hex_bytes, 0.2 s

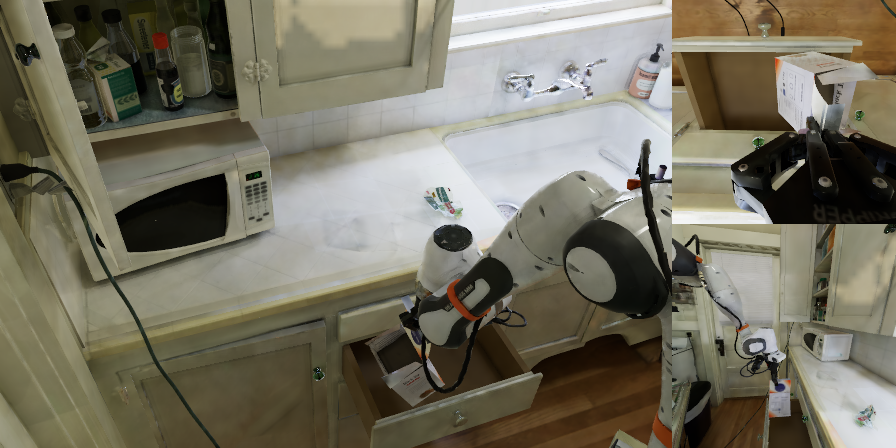R 193 1068 818, -3 99 16, -95 2 -31, 4. Camera 1075, 0 68 74, 100 0 0

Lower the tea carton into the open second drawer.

7FA7FB8047FC7FD7F3FFF
